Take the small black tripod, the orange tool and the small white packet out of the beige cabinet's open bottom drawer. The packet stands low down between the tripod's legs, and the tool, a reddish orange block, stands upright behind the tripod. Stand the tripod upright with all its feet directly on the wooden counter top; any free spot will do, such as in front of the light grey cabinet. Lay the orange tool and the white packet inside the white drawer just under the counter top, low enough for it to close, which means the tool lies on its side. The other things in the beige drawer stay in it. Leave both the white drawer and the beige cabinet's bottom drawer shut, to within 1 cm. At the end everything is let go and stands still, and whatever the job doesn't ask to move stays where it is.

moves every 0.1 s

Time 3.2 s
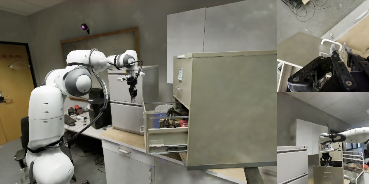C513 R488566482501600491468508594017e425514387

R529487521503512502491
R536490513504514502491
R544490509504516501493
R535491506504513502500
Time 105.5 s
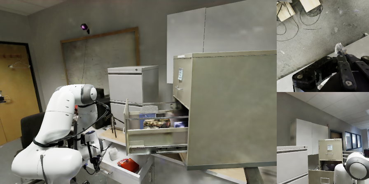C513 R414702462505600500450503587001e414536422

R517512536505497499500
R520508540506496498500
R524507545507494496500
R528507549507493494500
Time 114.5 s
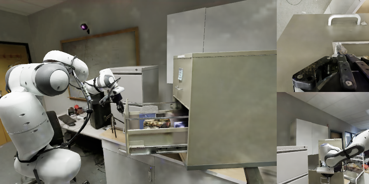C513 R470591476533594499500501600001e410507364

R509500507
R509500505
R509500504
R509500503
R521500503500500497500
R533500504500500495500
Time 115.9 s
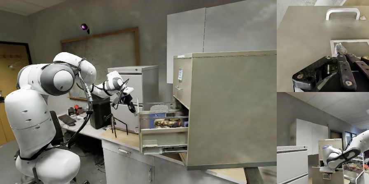C513 R493592477545589502498499600001e414508369

R562498503499501491500
R566498504499500490500
R556497503499500492500
R560497503499501491500
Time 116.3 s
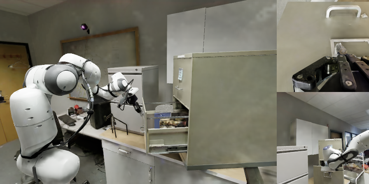C513 R504592477551586502498499600001e416508373

R563497504499501491500
R568497504499501490500
R558497503499501491500
R562496504499501491500
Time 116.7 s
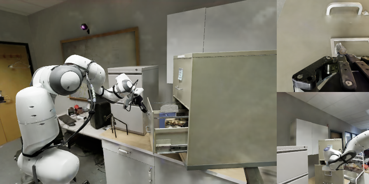C513 R514592477555583502498499600001e419509376

R564496504499501490500
R568496504499501490500
R558496503499501491500
R561496504499501491500
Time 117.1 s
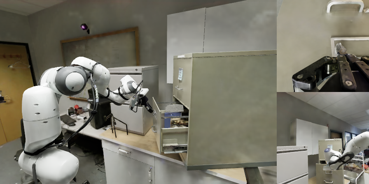C513 R526592478560580502498500600001e422511381

R564495504499501490500
R568495504500501490500
R558495504500501491500
R561495504500501491500
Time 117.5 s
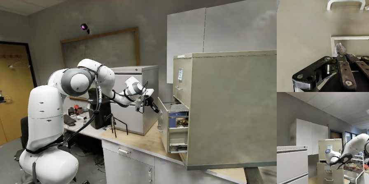C513 R539592478565576502498500600001e426514386

R563495504500501490500
R568494504500501489500
R557494504500501491500
R561494504500501490500
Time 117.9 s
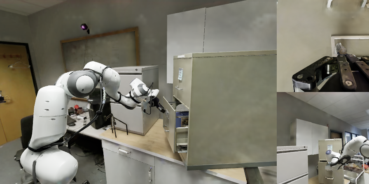C513 R550592478570572502498500600001e430517391

R561494504500501490500
R561494504500501490500
R552494504500501491500
R549494503500501492500
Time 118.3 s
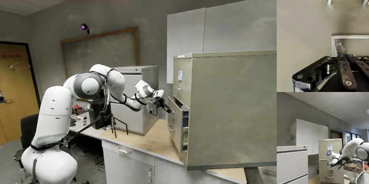C513 R561593478574568502497500600001e434520395

R544494503500501492500
R540494503500502493500
R536494503500502493500
R533493503500502494500
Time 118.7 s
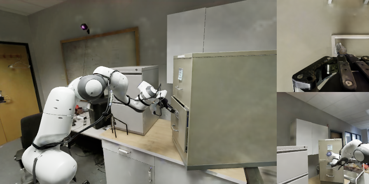C513 R567593478576565502497501600001e437522397

R531493503501501495500
R527493503501501495500
R526493503501501496500
R525493503501501496500
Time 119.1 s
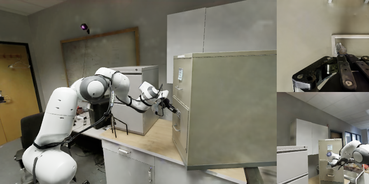C513 R571593478577564501498501600001e439524399

R526493503501501497500
R527494503501501497500
R524493503501501497500
R523493503
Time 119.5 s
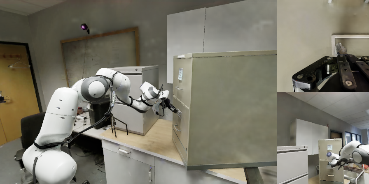C513 R572593478577564501498501600001e439525399

R523493503
R523493503
R523493503
R523493503
R523493503
R523493503
R508494502
R493494501500500499500
R488494501
R473491500500500501514
R458489499501501504513
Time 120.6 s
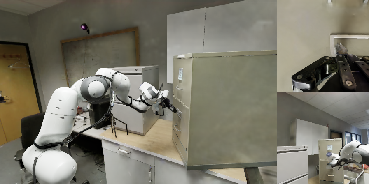C513 R570592479577563502496502600007e438524399

R448488496501502506511
R442483493501503509532
R439481492501503512530
R440480492501503514531
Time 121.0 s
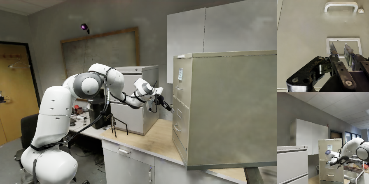C513 R558587480574567501497501600026e433519394

R442481492500502514540
R447483492500501513540
R453487493500501512532
R459490493500501511523
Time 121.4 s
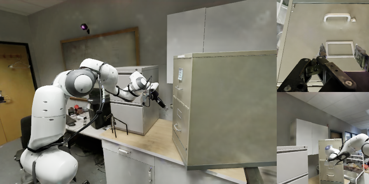C513 R547581479567574501498500600063e428515388

R467494494499501509514
R471496495499500508520
R473497496500500508515
R474498497500501507514
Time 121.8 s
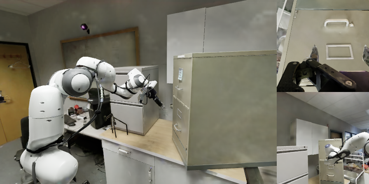C513 R542580479564577501498501600084e426513386

R475497497500501507500
R475497497500501507500
R476497497500501507500
R477496497500501506500
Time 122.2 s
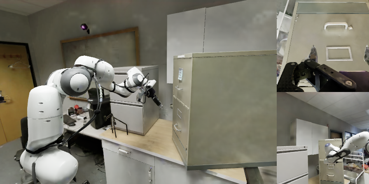C513 R539578478561579501498500600088e425513385

R480497497500500505500
R482499498500500505500
R484501497499500505500
R485501497499501505500
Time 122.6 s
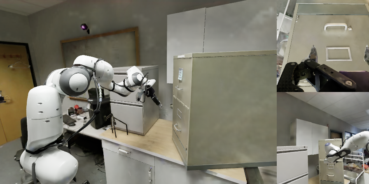C513 R538578478561580501498501600088e425512384

R485501498500501504500
R485500499500501504500
R487500499500500503500
R491500498
